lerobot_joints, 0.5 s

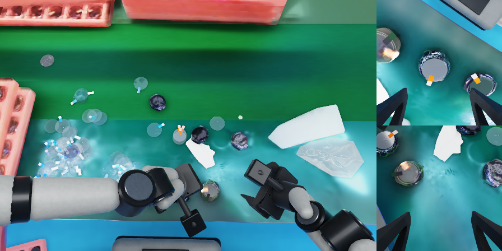R joints -35 92 -63 -118 40 5 -28, 351 -262 78, 32 53 -79, 85 -52 0, 68. L joints -77 14 -96 -99 -7 20 -59, 334 -75 70, -1 -1 -100, -50 86 0, 70. Camera 257 -121 794, 32 2 -95, 1 -100 -2
{"right_j1.pos": -35.2, "right_j2.pos": 92.4, "right_j3.pos": -62.7, "right_j4.pos": -118.5, "right_j5.pos": 39.5, "right_j6.pos": 4.5, "right_j7.pos": -27.7, "right_grip.pos": 76, "left_j1.pos": -77.0, "left_j2.pos": 14.0, "left_j3.pos": -95.7, "left_j4.pos": -99.1, "left_j5.pos": -7.0, "left_j6.pos": 19.6, "left_j7.pos": -58.8, "left_grip.pos": 78}

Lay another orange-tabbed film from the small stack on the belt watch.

{"right_j1.pos": -35.2, "right_j2.pos": 92.4, "right_j3.pos": -62.7, "right_j4.pos": -118.5, "right_j5.pos": 39.5, "right_j6.pos": 4.5, "right_j7.pos": -27.7, "right_grip.pos": 77, "left_j1.pos": -80.8, "left_j2.pos": 17.0, "left_j3.pos": -95.6, "left_j4.pos": -100.0, "left_j5.pos": -9.3, "left_j6.pos": 9.8, "left_j7.pos": -60.1, "left_grip.pos": 78}
